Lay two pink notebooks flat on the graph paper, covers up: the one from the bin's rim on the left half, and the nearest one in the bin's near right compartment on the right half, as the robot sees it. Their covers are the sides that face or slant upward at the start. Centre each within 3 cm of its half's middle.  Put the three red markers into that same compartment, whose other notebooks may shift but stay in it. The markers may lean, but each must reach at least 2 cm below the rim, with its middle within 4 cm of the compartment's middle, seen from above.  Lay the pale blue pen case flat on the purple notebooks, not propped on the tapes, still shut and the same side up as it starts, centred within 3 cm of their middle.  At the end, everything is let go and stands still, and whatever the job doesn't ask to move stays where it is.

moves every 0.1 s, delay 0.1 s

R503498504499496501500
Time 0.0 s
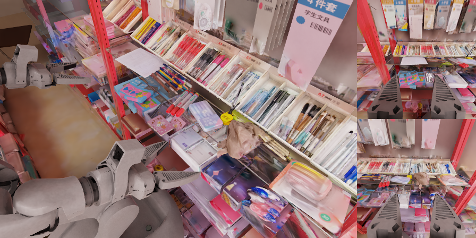C545 R498629347569543558565498424119e366588262 L412626443572538558564496423118e300565331

R506496509498492502500
R511490517497487502494
R514488521496483503494
R516485524496481503494
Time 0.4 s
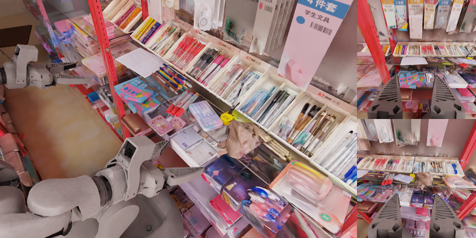C545 R502628350557550566577498436113e381601261 L412626443572538558564496423118e300565331

R518483525497481502500
R519483525497481502494
R519484523496482502500
R519485523495482502494e603495487
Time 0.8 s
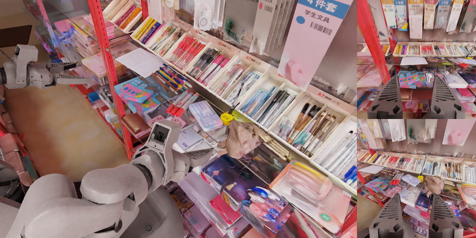C545 R507623358535556575591500458106e419617259 L412626443572538558564496423118e300565331

R519486523495481502500e596480485
R520491524493482500495
R516495530493481500500
R513499534493483500495
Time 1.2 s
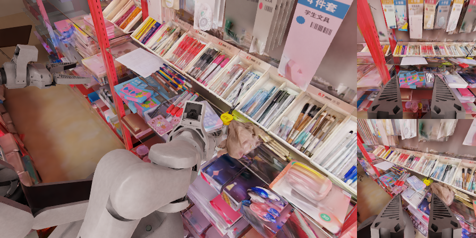C545 R513621367515562577598501480100e449612257 L412626443572538558564496423118e300565331

R514501534493485499500
R512498526495489498500e545469506
R513497526496490497500e541467508
R511504530495488498500
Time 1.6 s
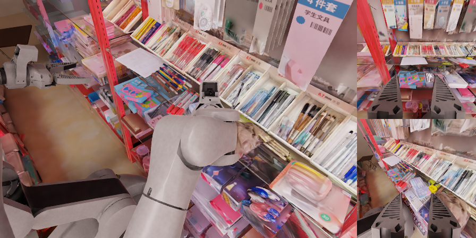C545 R515624379499569573600501500096e471601260 L412626443572538558564496423118e300565331

R513500529495489498500
R516492527497491497495
R516491525498492497495
R513492523498493497500
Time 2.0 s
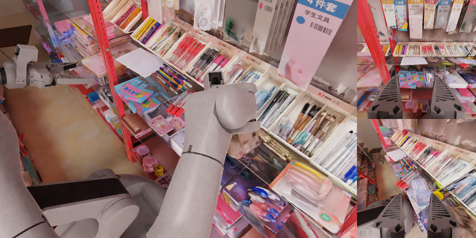C545 R517629390487575565599502517091e485592269 L412626443572538558564496423118e300565331

R510491520499495498500
R507492517500496499500
R505495510
R503497508500497499500
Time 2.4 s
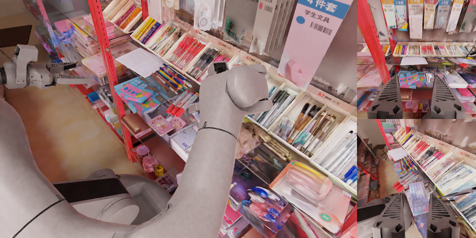C545 R520627396485576563598501522091e490590277 L412626443572538558564496423118e300565331

R502500507499497499500
R502498508
R502498508500498500500
R501501506499497500500
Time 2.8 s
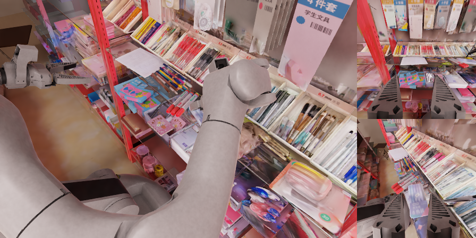C545 R520628398483577561597501525091e492590280 L412626443572538558564496423118e300565331

R502499507
R502499507499498500500
R501500505e505493503
R502497503e504493499
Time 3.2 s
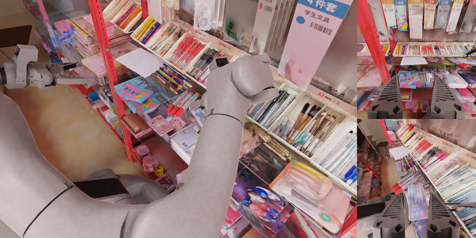C545 R520630400480578559596503528091e493589283 L412626443572538558564496423118e300565331

R503495501
hold
hold
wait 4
R497511505
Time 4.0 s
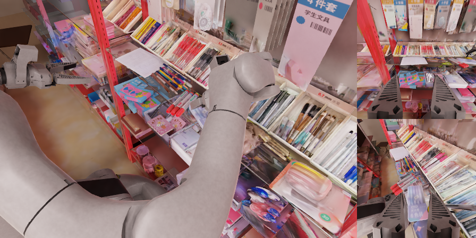C545 R521628400481578560596502528091e494588283 L412626443572538558564496423118e300565331

R495521510500501500500
R494527508
R495528504
R491520495
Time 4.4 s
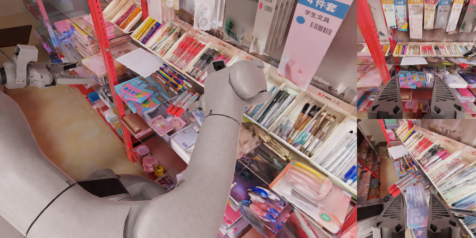C545 R519636403482578560596501527091e492591283 L412626443572538558564496423118e300565331

R486512489
R486505484
R488505481
R492505486
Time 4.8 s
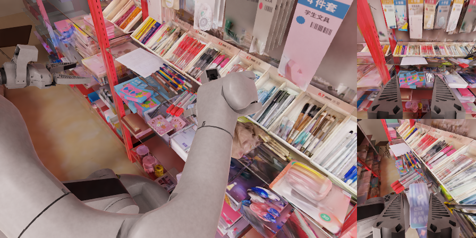C545 R515638399482577561596501527091e490592278 L412626443572538558564496423118e300565331

R501505490500501498500
R508503493500502497500
R506503494
R504502494501504495500
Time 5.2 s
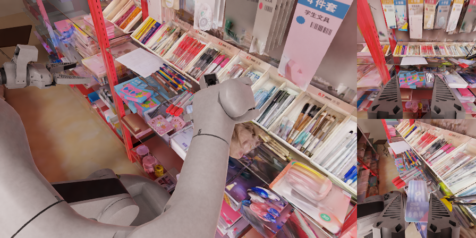C545 R515639396485578561597499526091e488592274 L412626443572538558564496423118e300565331

R505502494502506491500
R498508492500503494500
R497509492499503496500
R502504494500504495500
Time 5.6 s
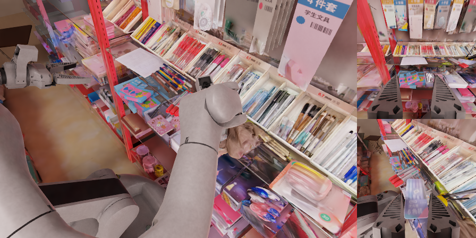C545 R517639395497578563597488519091e485592269 L412626443572538558564496423118e300565331

R500505493500504494500
R499505494500502496500
R498506494500502497500e491509496
R501503495500503496500e490510496
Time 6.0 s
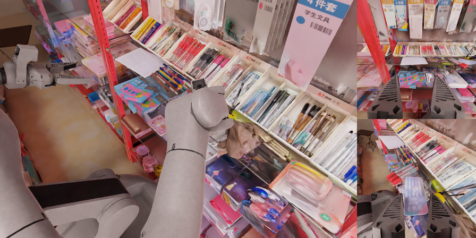C545 R518639393505577564597481515091e482593266 L412626443572538558564496423118e300565331

R498506497500502498500
R499504498
hold
hold
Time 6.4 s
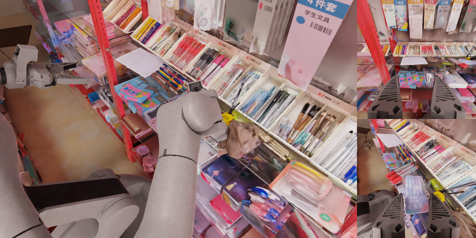C545 R517641392507577563597479514091e480595265 L412626443572538558564496423118e300565331

hold
R502499500
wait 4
R500501501500502500500
R499501502500504500500
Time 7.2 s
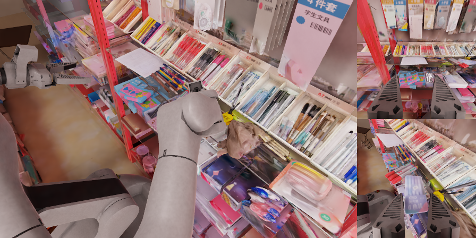C545 R518641392509577564597478512091e480596265 L412626443572538558564496423118e300565331

R497502502500505500500
R496502502500505500500
R496502501500502501495
R496501501500500501495
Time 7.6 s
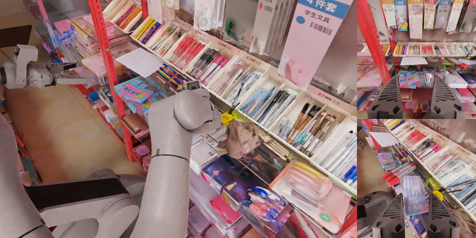C545 R517641393513577563597478507089e479598267 L412626443572538558564496423118e300565331

R498501500500500501494
R498501500499500501494
R498501500499500501494
R499500501500500500494
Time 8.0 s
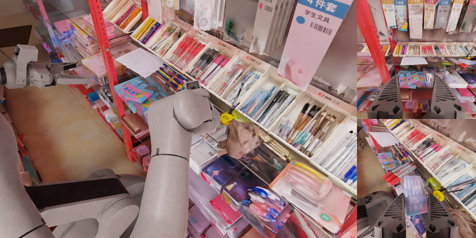C545 R517641393513577563597478507080e479598267 L412626443572538558564496423118e300565331

R499500500500500500494
R499500500500500500494
R500500500500500500494
R500500500500500500495
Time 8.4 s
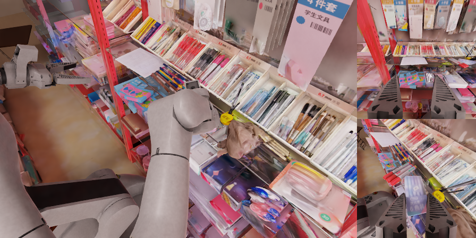C545 R517641393512577563597478507073e479598267 L412626443572538558564496423118e300565331

R500500500500500500495
R500493500500500500507
R500487500
R501482500
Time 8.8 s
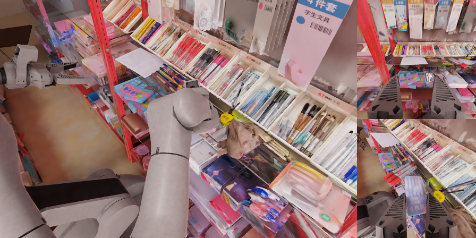C545 R517640393512577562597479507071e480598268 L412626443572538558564496423118e300565331

R502482500500500500494
R502488500500500500495
R500500500500500500494
R500500500500500500494
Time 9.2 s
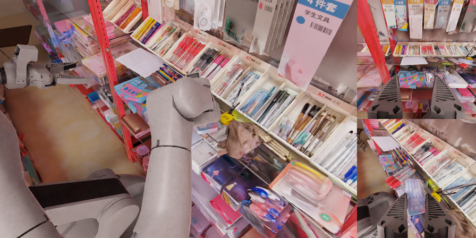C545 R517635393512577563598479507063e481597269 L412626443572538558564496423118e300565331

R500499500500500500495
hold
hold
hold
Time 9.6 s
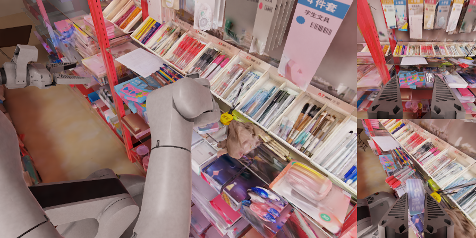C545 R517635393512577562598479507058e482596269 L412626443572538558564496423118e300565331

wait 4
R500500504498498503500
R500500507497495505500
R505496510496494506514
R508493512496493506514
R509490515496493506518
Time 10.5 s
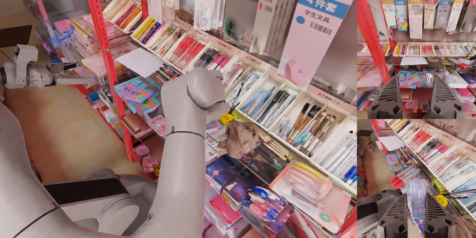C545 R515637396497582557598491517070e488592276 L412626443572538558564496423118e300565331

R509490516497493506511
R508494516498495505512
R507500516498496504507
R500507512499497502500
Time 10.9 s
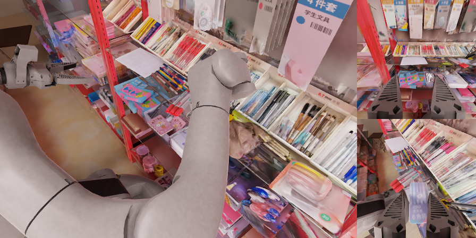C545 R516636400486584553597500525084e494589284 L412626443572538558564496423118e300565331

R498509508
R492509499
R488508492
R496505486499502499500
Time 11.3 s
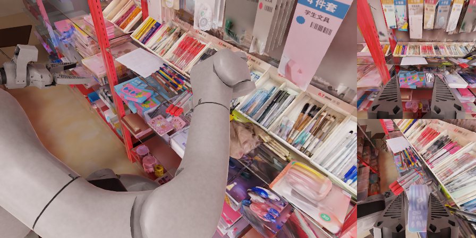C545 R513638402485583553596501527086e494589285 L412626443572538558564496423118e300565331

R506507483499503497500e498495482
R507506487499502498500e499494486
R507507488499504494500
R505507490500507491500
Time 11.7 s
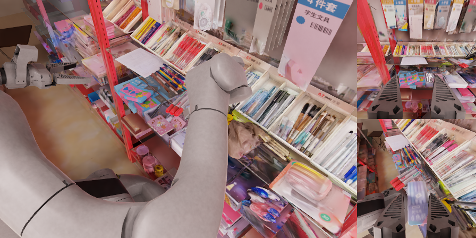C545 R516638398492584554597495523086e493588280 L412626443572538558564496423118e300565331

R500509490499505494500
R498511490498504495500
R503506493499505494500
R500507493499504495500
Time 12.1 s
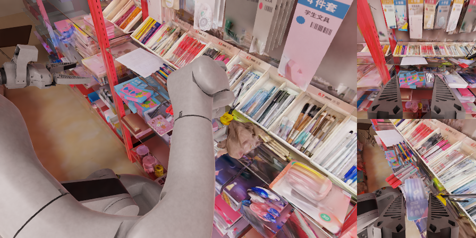C545 R517639396505584554598485515086e490590277 L412626443572538558564496423118e300565331

R499508493500503496500e496500491
R500507494500504495500e496499491
R504505493499504494500
R502504493499503495500
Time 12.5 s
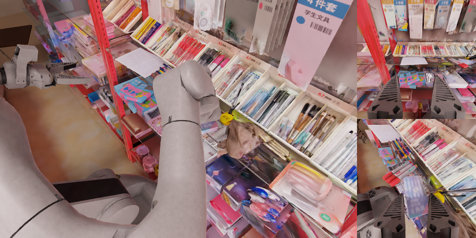C545 R518641394513583553597478510086e489591275 L412626443572538558564496423118e300565331

R500504496
R497505498
R499504499
R499503499
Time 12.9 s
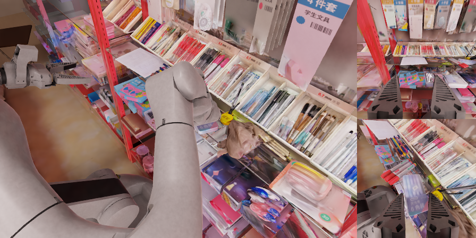C545 R518641394516583553597476509086e488592274 L412626443572538558564496423118e300565331

R499503499
R500502499
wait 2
R500501500500498501500
R501502501500497500500
R505499501500496499500
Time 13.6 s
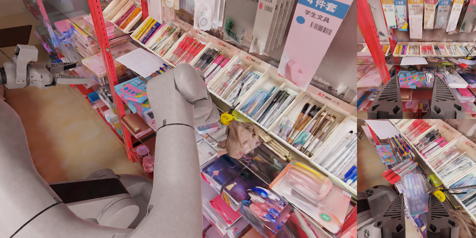C545 R517642393514584553597477511086e488591273 L412626443572538558564496423118e300565331

R503499502500495500500
R505497502501495499500
R505497502501496499500
R503499500
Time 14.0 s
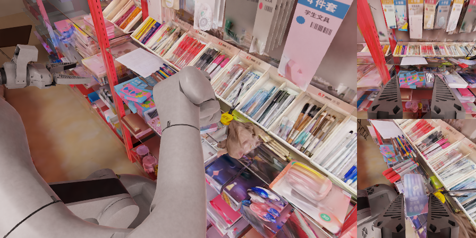C545 R517643394511583554596477516086e489589272 L412626443572538558564496423118e300565331

R503499500
R502499501
hold
Re503495500
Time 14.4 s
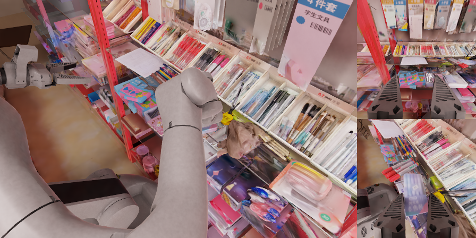C545 R518643394511583554596477517086e489588271 L412626443572538558564496423118e300565331

Re502495499
R502497500
hold
hold
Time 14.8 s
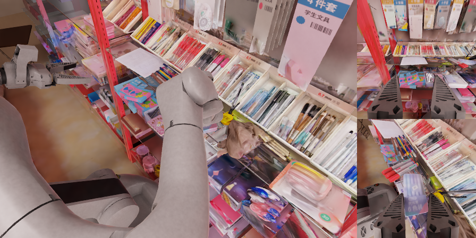C545 R518642394511583554596476517086e489587271 L412626443572538558564496423118e300565331

hold
hold
hold
hold
hold
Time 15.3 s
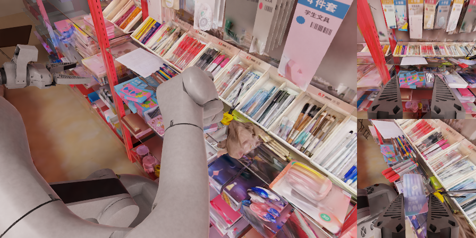C545 R518642394511583554596476517086e489587271 L412626443572538558564496423118e300565331

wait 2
R500500500500499500495
R500500500500499500495
R501500500500500500494
R502500500500500500494
R501500500500500500494
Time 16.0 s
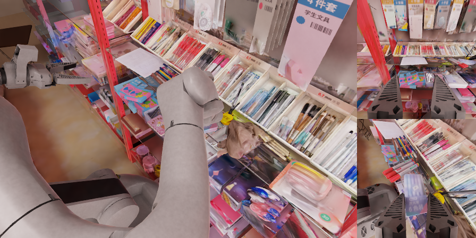C545 R518642394510583555596477518078e489587271 L412626443572538558564496423118e300565331

R501500500500500500494
R500500500500500500494
R500500500500500500495
R500500500500500500495
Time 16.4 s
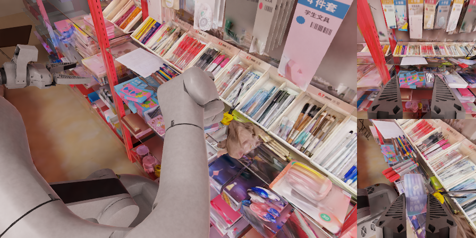C545 R518642394510583555596477518075e489587271 L412626443572538558564496423118e300565331

R500500500500500500507
hold
hold
hold
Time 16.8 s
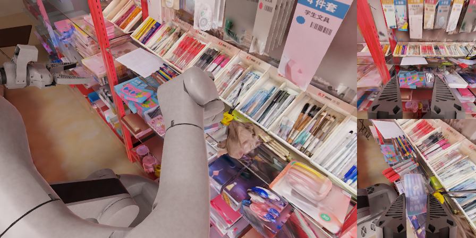C545 R518642394510583555596477518075e489586271 L412626443572538558564496423118e300565331

R500495500
R500489500
R499482499
R498478497500500500494
R499486497500500500495
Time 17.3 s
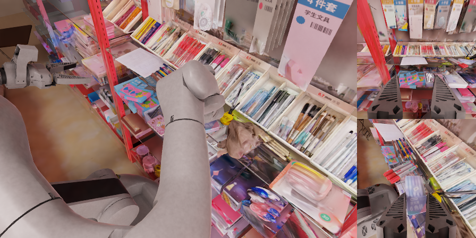C545 R518637393510583554596477518068e490585271 L412626443572538558564496423118e300565331

R500500500500500500494
R500500500500500500494
R500499500500500500494
R500498500500500500494
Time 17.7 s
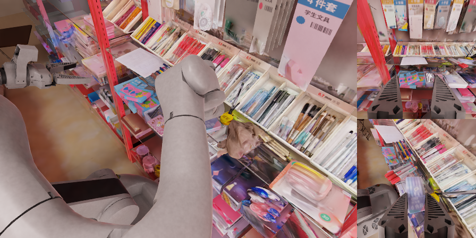C545 R518636393510583554595476518060e491584271 L412626443572538558564496423118e300565331

R500499499
hold
hold
hold
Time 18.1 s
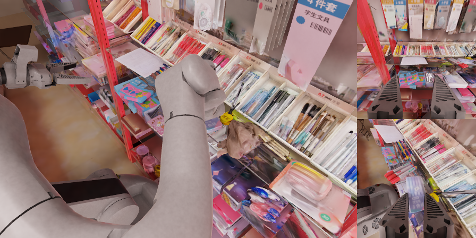C545 R519636393511583554595476518054e491584271 L412626443572538558564496423118e300565331

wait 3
R499501503499498502510
R500501507498496505510
R504497511498495505519
R506494513499495505514
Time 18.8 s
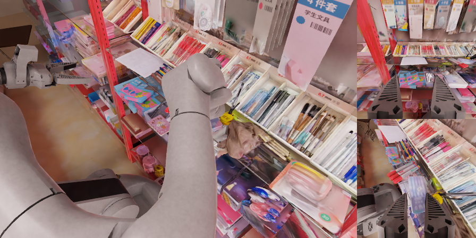C545 R517637394504585552596482522066e492584274 L412626443572538558564496423118e300565331

R505498513499496505517
R505502512499496505511
R503507510500497502506
R503510507
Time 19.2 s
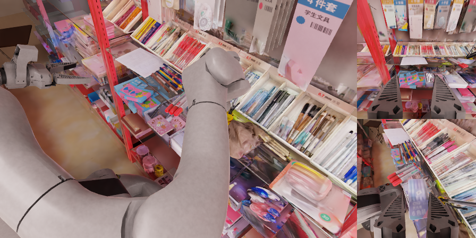C545 R518638397494586551595490529085e495583279 L412626443572538558564496423118e300565331

R497509499
R492507493
R491502491
R492503489
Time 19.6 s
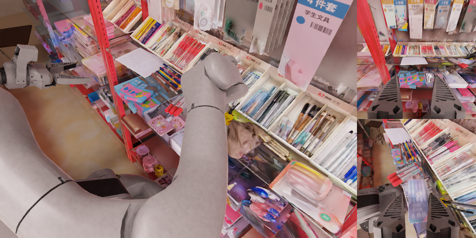C545 R516640398494586551595489529086e494584278 L412626443572538558564496423118e300565331

R493503489
R493503489
R497495491
R502487494
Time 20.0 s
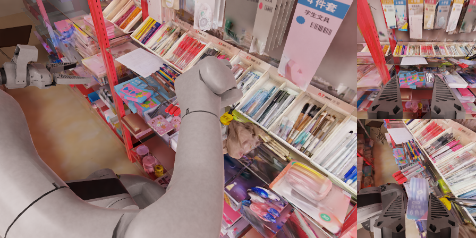C545 R513640394494586551595489529086e493583275 L412626443572538558564496423118e300565331

R504483496
R505481498
R504489499e502499504
R503495500e501502504
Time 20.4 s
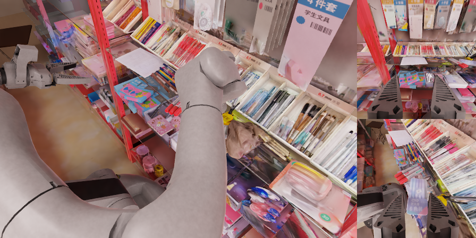C545 R515633393494586551595489529086e494581274 L412626443572538558564496423118e300565331

hold
hold
hold
hold
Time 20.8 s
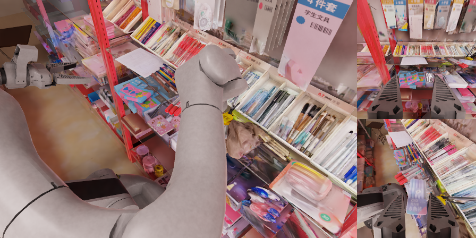C545 R514634393494586551595489529086e494581274 L412626443572538558564496423118e300565331

hold
hold
R500500497502499497500
R499499494504498494500
R495502488506495491500
